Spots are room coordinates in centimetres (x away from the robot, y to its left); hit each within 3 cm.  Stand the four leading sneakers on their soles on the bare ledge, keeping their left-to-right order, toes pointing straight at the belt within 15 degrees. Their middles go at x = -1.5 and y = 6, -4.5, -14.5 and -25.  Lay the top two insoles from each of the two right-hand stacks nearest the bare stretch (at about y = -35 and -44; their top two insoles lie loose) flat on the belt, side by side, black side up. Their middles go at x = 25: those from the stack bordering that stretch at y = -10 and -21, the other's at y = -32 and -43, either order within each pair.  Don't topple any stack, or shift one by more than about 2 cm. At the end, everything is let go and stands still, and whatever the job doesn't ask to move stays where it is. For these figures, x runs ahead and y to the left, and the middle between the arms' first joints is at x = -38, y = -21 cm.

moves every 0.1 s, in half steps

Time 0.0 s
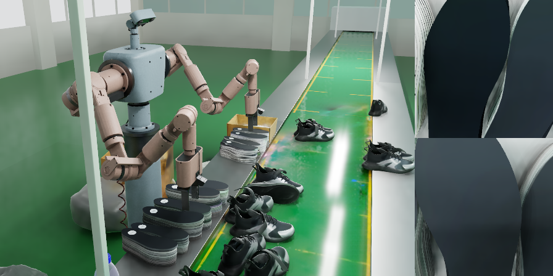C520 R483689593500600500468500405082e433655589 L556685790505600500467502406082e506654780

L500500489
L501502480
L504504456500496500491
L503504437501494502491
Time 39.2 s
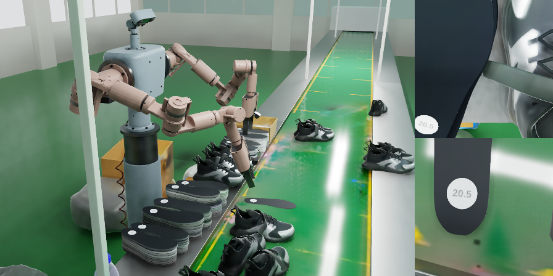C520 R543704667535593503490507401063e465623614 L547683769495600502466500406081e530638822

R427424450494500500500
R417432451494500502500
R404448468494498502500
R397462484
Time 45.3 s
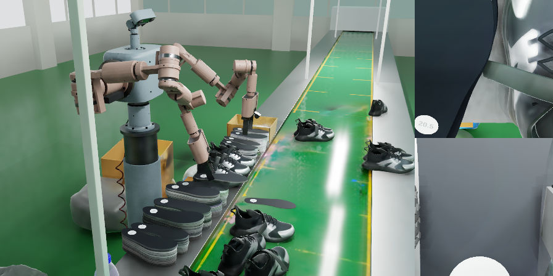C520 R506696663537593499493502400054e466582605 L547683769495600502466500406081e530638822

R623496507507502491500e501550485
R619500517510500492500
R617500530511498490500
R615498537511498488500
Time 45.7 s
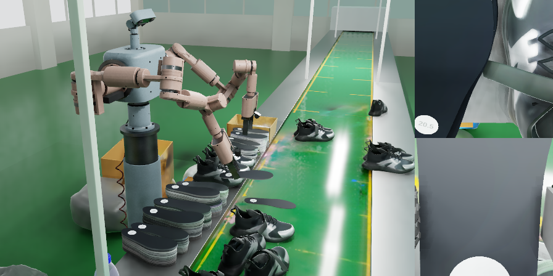C520 R532695667544590506495509401054e467591606 L547683769495600502466500406081e530638822

R610510548511496488500
R605522556511496490500e513578542
R587546567509498490500e513594559
R569566575510500492500
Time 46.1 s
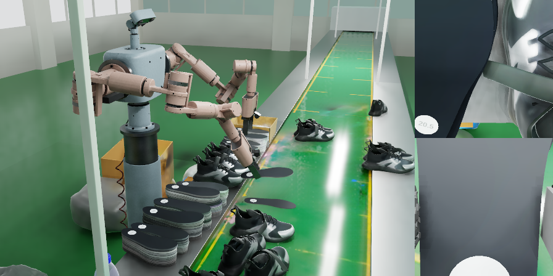C520 R553701678551585513498516401054e469606616 L547683769495600502466500406081e530638822

R552578581506496494500
R542586587507498495500
R529578577507498495500e485586590
R523568564507498495500e479576584
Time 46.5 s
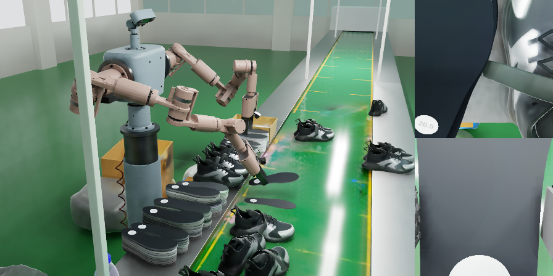C520 R563716694555582518503520402054e468622635 L547683769495600502466500406081e530638822

R512558540
R502554523
R500540511
R498532507
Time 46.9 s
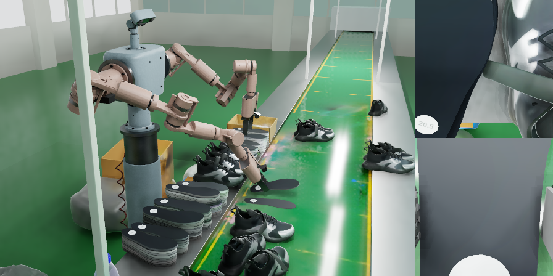C520 R564725698556581519503521402054e465629645 L547683769495600502466500406081e530638822

R497518503
R496508501
hold
hold
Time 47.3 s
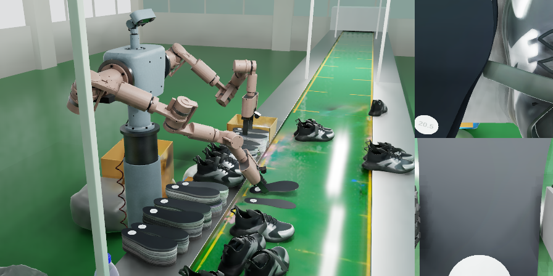C520 R564727698555581519502521402054e464631646 L547683769495600502466500406081e530638822

hold
R500500500500500500514
R500500500500500500508
hold
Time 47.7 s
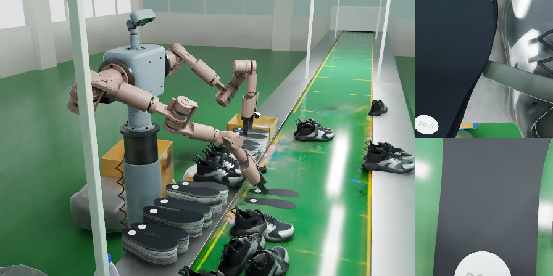C520 R564727698555581519502521402064e464631646 L547683769495600502466500406081e530638822

hold
hold
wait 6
R497490499
R495478498
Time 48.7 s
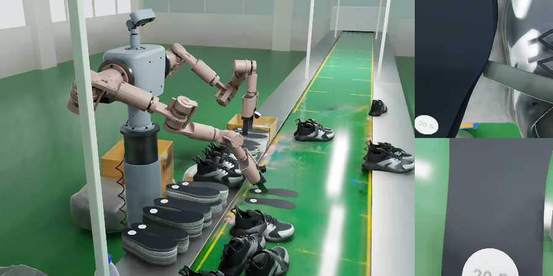C520 R563725699555581519502522402063e465630644 L547683769495600502466500406081e530638822

R491452493
R488434483
R482428455498494505500
R478430425495492510500e504476403
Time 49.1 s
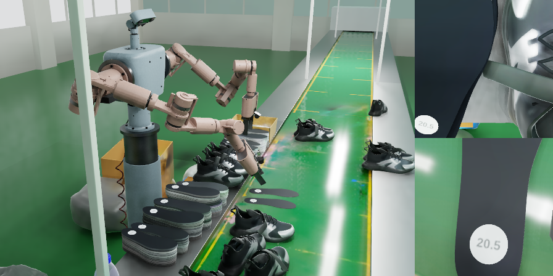C520 R559713694552583520504521402063e467625630 L547683769495600502466500406081e530638822

R475438401496494514495e495480398
R475448388498494518495
R470450392498494518493
R471448389498494518493
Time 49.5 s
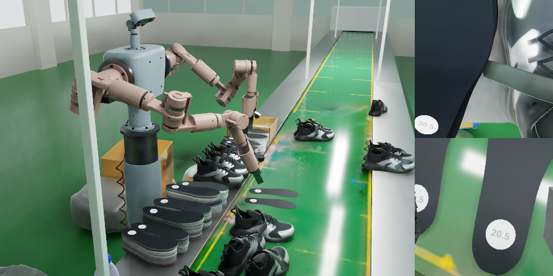C520 R552702673540589521508519402055e466619611 L547683769495600502466500406081e530638822

R469452390496492518493
R471456389498494518493
R468462386499494520493e482484449
R467468384497494520493e483488459
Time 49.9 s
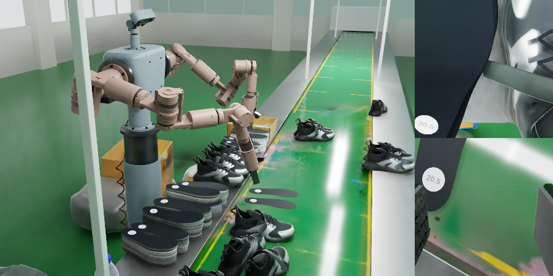C520 R546693650526594521513518402046e463613600 L547683769495600502466500406081e530638822

R465482385497494520495
R465488383497494520500
R466494387497494520500
R467498389499492520500
